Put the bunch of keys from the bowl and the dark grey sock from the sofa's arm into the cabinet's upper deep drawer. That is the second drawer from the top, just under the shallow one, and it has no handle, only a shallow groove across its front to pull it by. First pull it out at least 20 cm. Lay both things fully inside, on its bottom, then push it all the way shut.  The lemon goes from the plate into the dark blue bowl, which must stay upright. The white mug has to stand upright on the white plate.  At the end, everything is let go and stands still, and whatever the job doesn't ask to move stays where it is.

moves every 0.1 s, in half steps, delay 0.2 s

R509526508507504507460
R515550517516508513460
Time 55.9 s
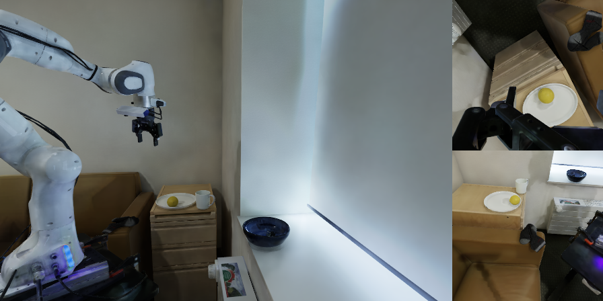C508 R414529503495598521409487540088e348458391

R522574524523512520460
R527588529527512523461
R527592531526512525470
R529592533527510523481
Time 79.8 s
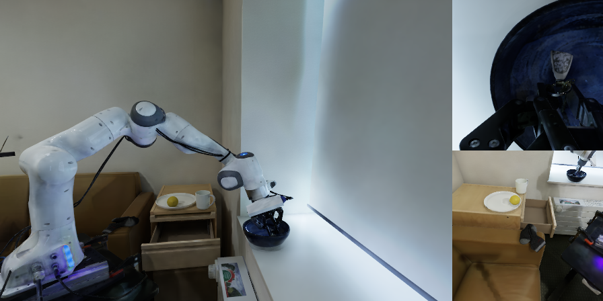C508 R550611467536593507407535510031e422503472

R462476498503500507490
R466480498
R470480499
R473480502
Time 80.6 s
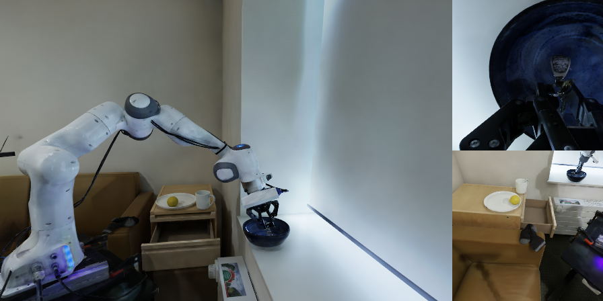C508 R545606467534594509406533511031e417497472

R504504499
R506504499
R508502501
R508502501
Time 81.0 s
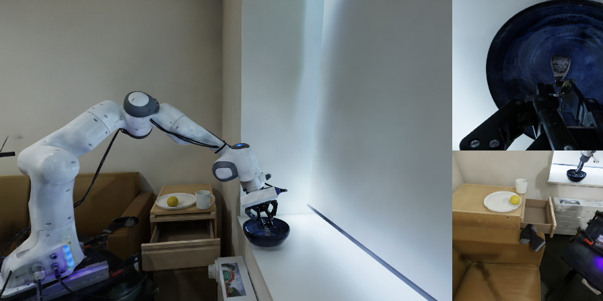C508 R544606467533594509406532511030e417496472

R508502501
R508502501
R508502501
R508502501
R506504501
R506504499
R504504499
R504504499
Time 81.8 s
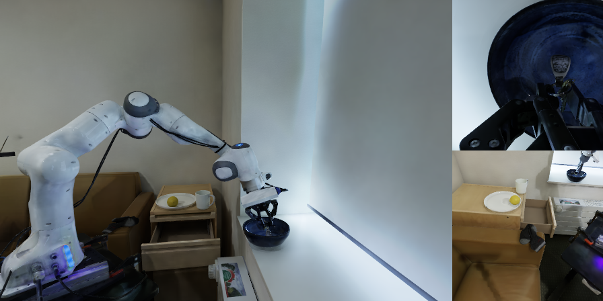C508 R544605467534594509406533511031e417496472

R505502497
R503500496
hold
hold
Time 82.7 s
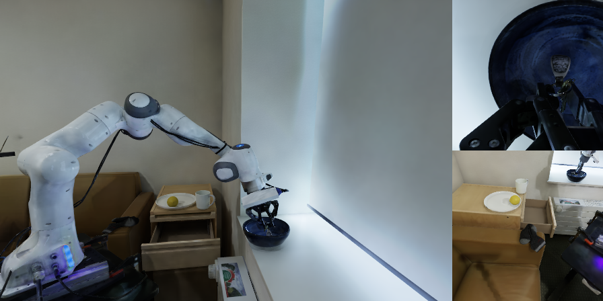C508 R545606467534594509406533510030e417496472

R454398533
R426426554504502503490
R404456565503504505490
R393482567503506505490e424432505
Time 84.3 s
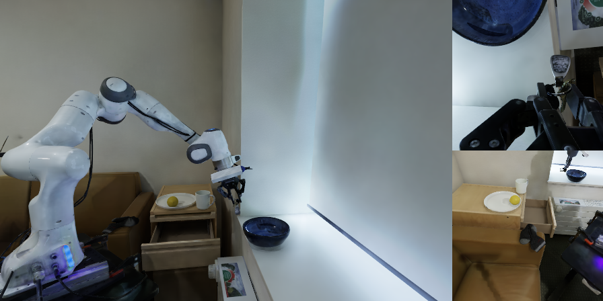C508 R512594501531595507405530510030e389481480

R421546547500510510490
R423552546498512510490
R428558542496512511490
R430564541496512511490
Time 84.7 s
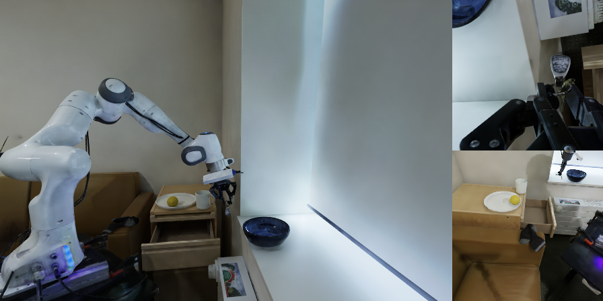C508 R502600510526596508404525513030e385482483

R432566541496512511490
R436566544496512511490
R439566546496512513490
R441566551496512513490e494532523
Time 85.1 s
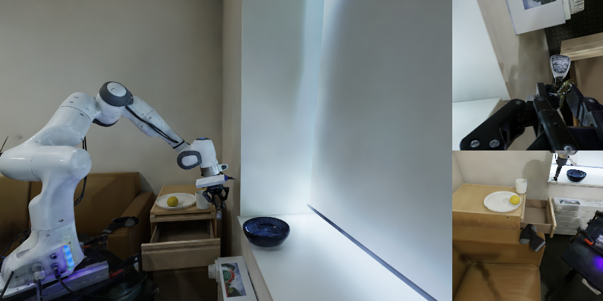C508 R492609517521598506403520516030e382485486

R441566551496512511490e496532522
R441566551496512511490
R443566549496512511490
R445564549496510513490
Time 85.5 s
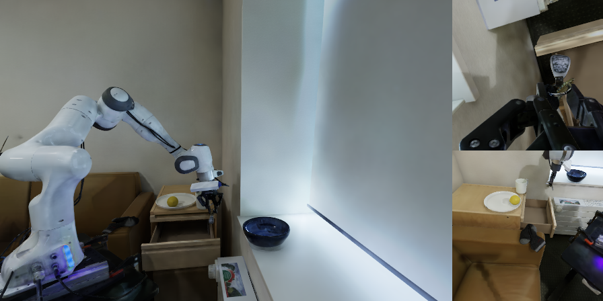C508 R483618525515599504403514520030e381490489

R445564549496510513490
R447568548496512511490
R449572548496512511490
R452578545496512510490
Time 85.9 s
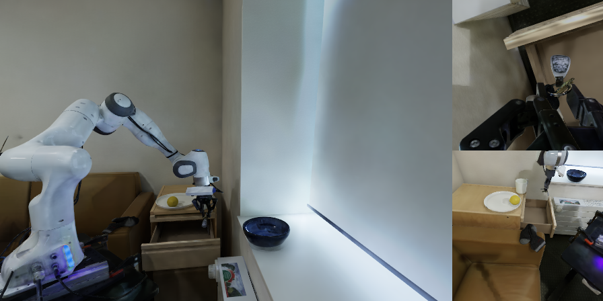C508 R474627532509600502403508523030e380495492

R456582543496510510490
R461588538498510510490
R465592537498510510490
R473598530501510508490
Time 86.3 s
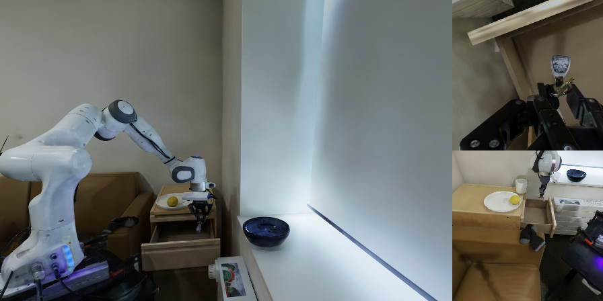C508 R467638538504600500403504525030e380502496

R479600529501510506490e532570514
R484602524501510504490e535572510
R492602521502508502490
R500574514502508500490
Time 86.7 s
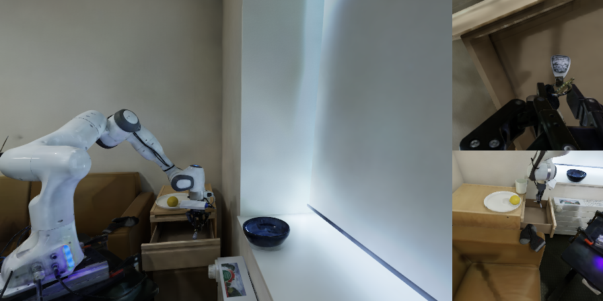C508 R462652541500600499404500527030e383511498

R504568513502506498490
R504560513502506498490
R502558514502506498490
R502546513503506496490
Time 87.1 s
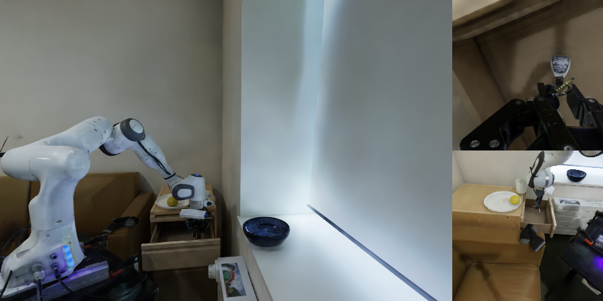C508 R462663542499600498404499527030e386520499

R502542513503506496490
R502538513505506497490
R500534512504506499490
R500532510504508499490
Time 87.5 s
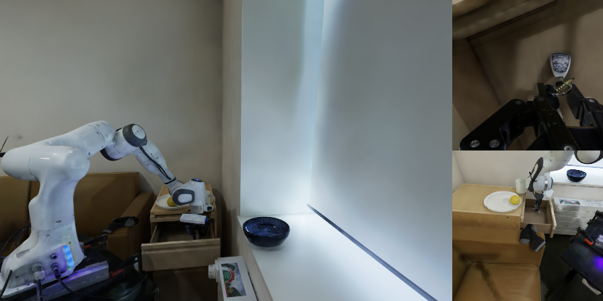C508 R462669542499600498404500527030e388525499

R501528508504508499490
R501526508502506498490
R501526508503506496490
R500524510503506496490
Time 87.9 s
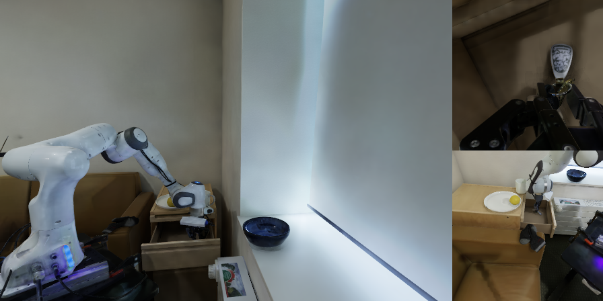C508 R462672542499600498404499527030e389528499

R499520508503506496490
R499514508504506499490
R497512508504506499490
R497512508504506499490
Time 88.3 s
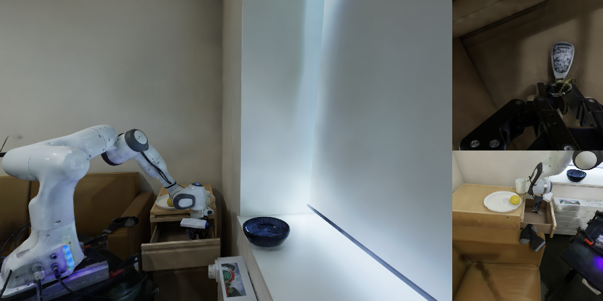C508 R463674542499600498404500527030e389529499

R497512508502506498490
R497512508502506498490
R495512505502506498490
R495510503
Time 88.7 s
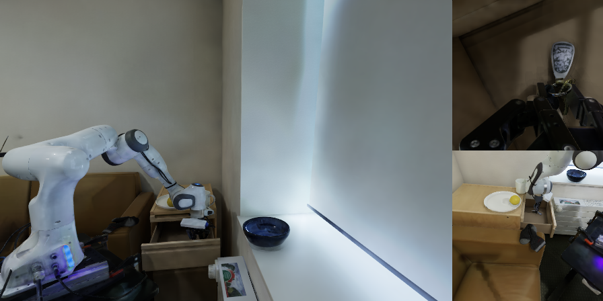C508 R463674543499600499404500528030e389530499

R496508501
R496506499
R496502499
R496502499
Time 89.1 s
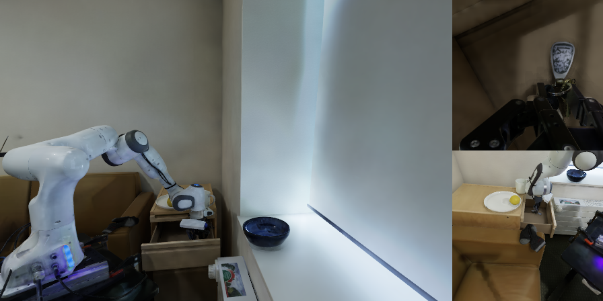C508 R463675543500600500405500530030e389530499

R496502499500500502522
R496502499500500502522
R496502499500500502522
R498500498500500500515
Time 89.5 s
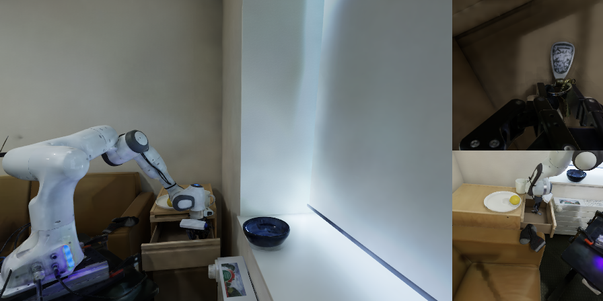C508 R462675543500600500405500530037e389531499

R505456495500500500505
R506414489
R487374484500502500505
R460342473498506500505
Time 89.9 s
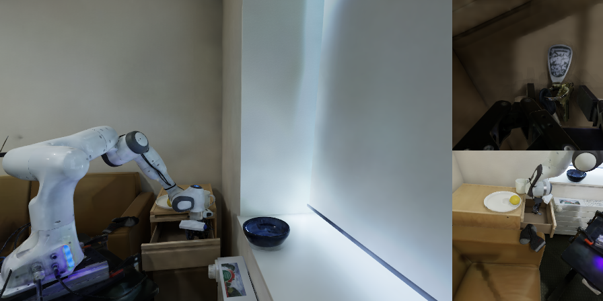C508 R463675544500600500405500530052e389528499

R450370469497504504505
R421388466495508505500e441370488
R403408461495512505500
R394420457493514505500
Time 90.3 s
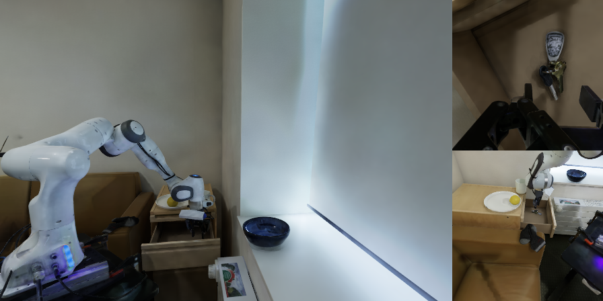C508 R461659545502600502406501533057e384517499

R393422459493514503500
R395424462496514501500
R399424460496514499500
R399426460496516499500
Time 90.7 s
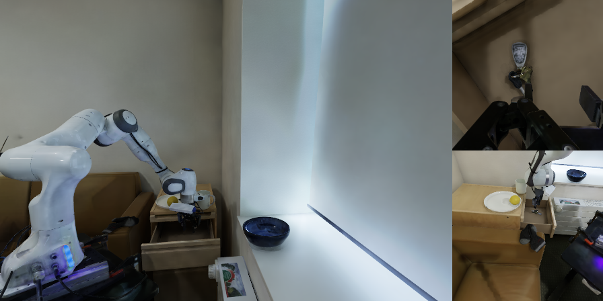C508 R447651544500600501408499540057e376506498

R401426461496516501500
R401428463498516502500
R403428463498516502500
R403430463498516502500
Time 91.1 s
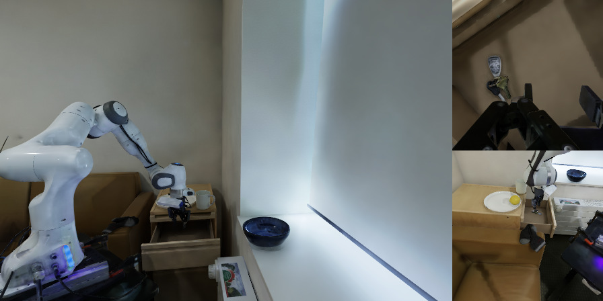C508 R434644543500600500411500546057e367497495

R403430461498516502500
R403430461498516502500
R403432461498516500500
R405432459498516502500
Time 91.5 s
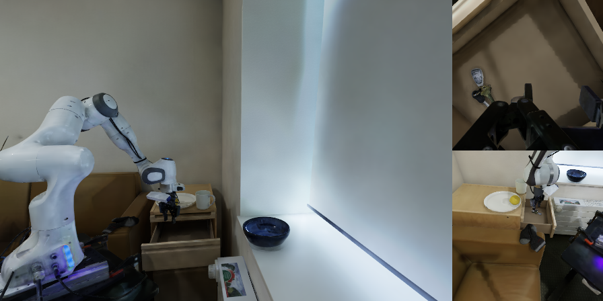C508 R421637543500600501415500553057e358490491

R405432459498516502500e459420430
R406434458498516502500
R406434456496514501500
R406434456496514501500
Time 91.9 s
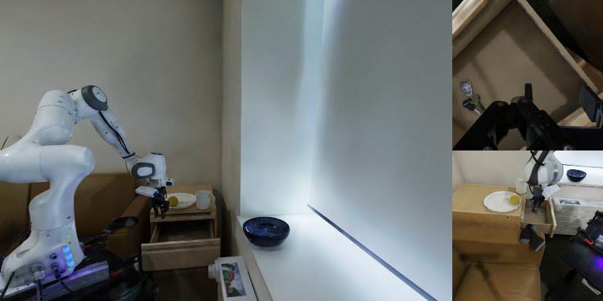C508 R408630543501600501420500561057e350483485

R406436456496514501500
R406438456497514504500
R406440454497514504500
R408442454495516503500
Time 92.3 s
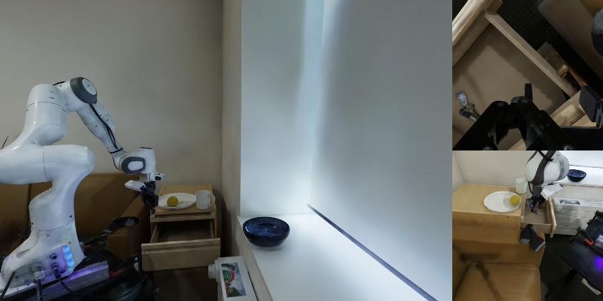C508 R395622543502600502425500567057e344476477

R409444452495516503500
R407446452495514505500e502438417
R405448449495514505500e508440418
R431460452495510507500
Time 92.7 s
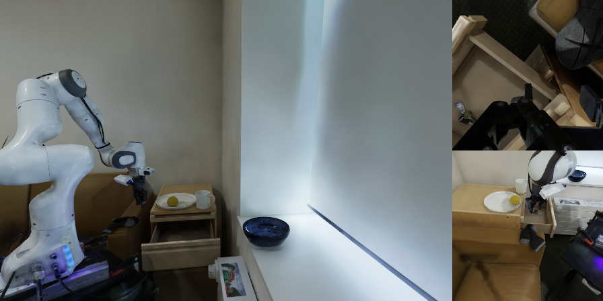C508 R383615543503600502431500572057e339470468

R439464451495510507500
R447468452493508507500
R449470453493508505500
R455478452491506507500
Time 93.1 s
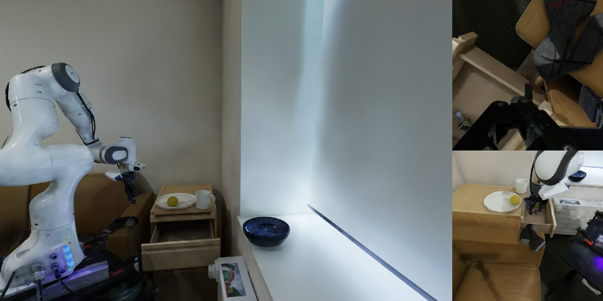C508 R373609543503600503435499576057e338466462

R458482450491504507500
R466486452491504507500
R470488452491504507500
R470490452491504507500
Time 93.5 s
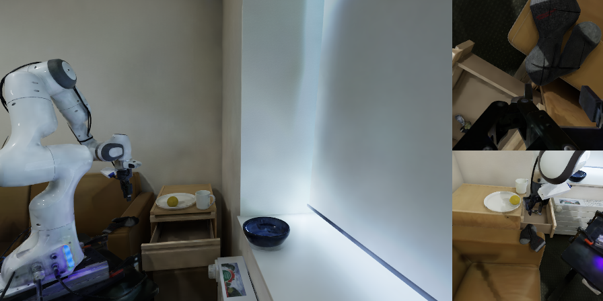C508 R368606543503600504438499578057e337464458

R472490453491502507500
R474490453491502505500
R474492453491502505500
R476494453491502507500
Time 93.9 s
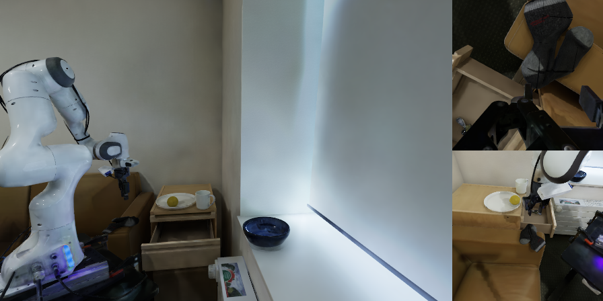C508 R365604542503600504440498580057e337463456

R481496454491500507500
R488500453489498506500
R492500454489498506500
R492502454489498504500
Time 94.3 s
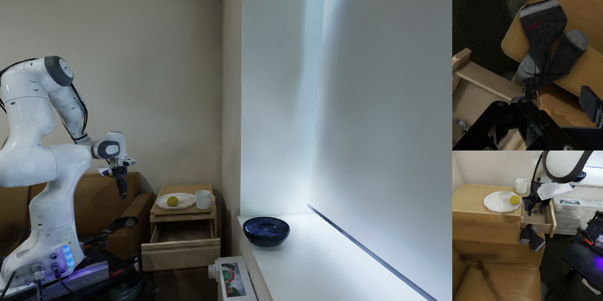C508 R363603542502600504441498581057e337462454

R491502456491498505500
R491502456491498505500
R492500462493500505500
R494498475495500505500
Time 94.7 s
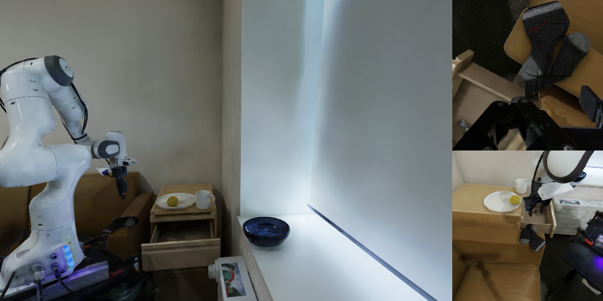C508 R363603540502600502440500580057e338461454

R496498487
R499498496
hold
R501502504
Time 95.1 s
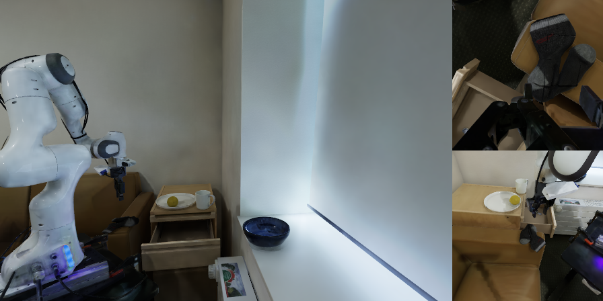C508 R361603536499600500440500580057e340460452

R503502505
R503502505
R503502505
R503502505
R503502505
R503502505
R503502505
R503502505
R503502505
R501502504
hold
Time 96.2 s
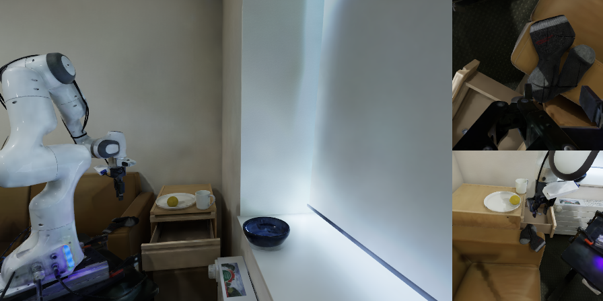C508 R362603536500600500440500580057e341460452

hold
hold
hold
hold
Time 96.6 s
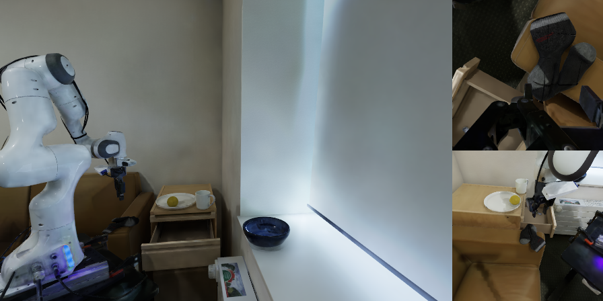C508 R362603537500600500440500580057e340460452

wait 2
R496526501
R494552501
R495574503
R505588509
R508594512503496494500
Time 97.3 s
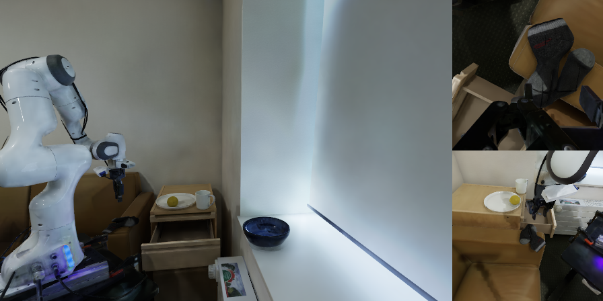C508 R359608536498600499442500581057e338463456

R509594516503496494500
R509592518503496494500
R509590518505496497500
R511588518505496497500
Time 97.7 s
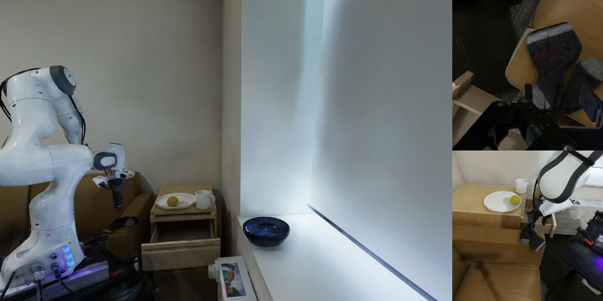C508 R358622535499600498442501581057e332470464

R513588516505496497500
R513574516505496497500e500554557
R515562517507496497500e506544548
R513544518507496497500
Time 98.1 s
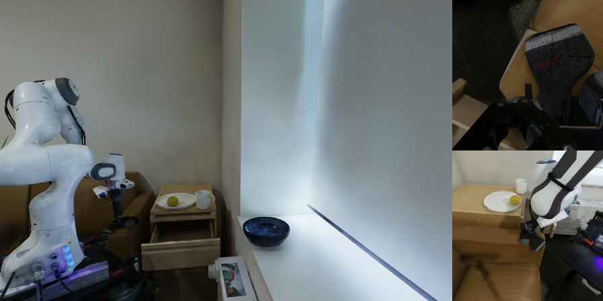C508 R357635535499600497442502581057e330479473

R513528518507496497500
R513518516507496497500
R514522511507496497500
R515526509505496497500
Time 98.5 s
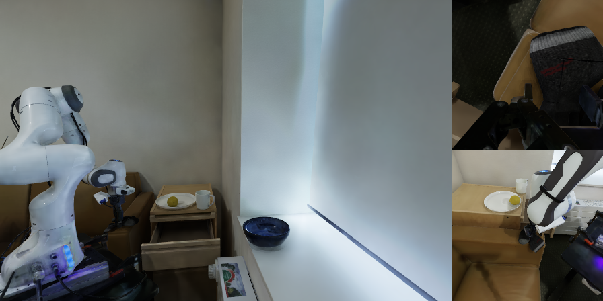C508 R357640536498600497442501581057e330483477

R515530507505496495500
R515528507505496495500
R515526505503496494500
R515524505503496494460
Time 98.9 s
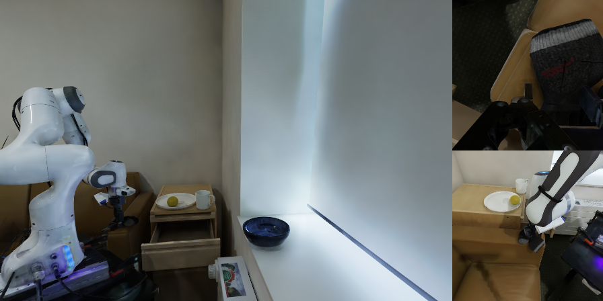C508 R357641537497600499442500581057e331483478

R515524505503496494460
R518522503501496494460
R523524494501496492460
R527528486499496492465
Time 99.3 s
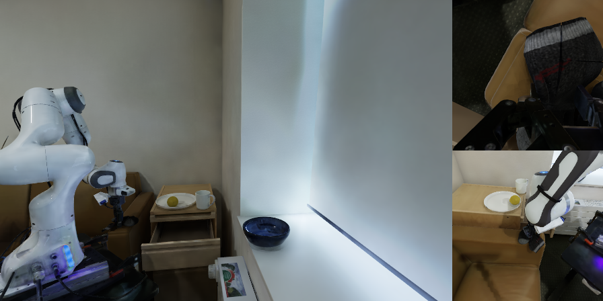C508 R356641539497600500442498581035e331484478

R528528480497496491471
R528510478497496493475
R528492476497498493480
R528462476497498493482
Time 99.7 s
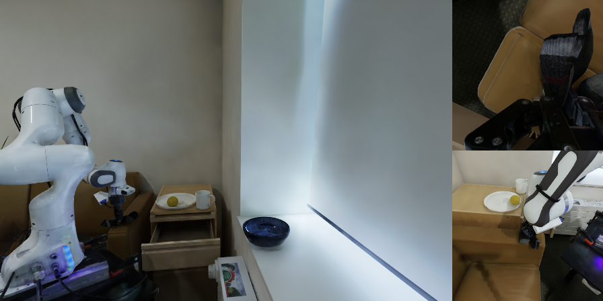C508 R356641540497600501441497581018e330484478

R529430474497496493484
R525414474497498493485
R512404476498500498486
R501422480500500500486
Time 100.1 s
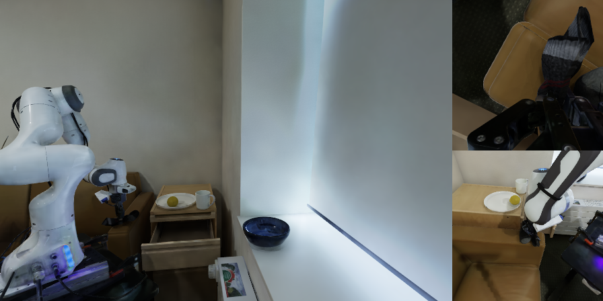C508 R359636540500600500440500580014e330481476

R497444479500500502486
R501464480
R505476481
R507480485
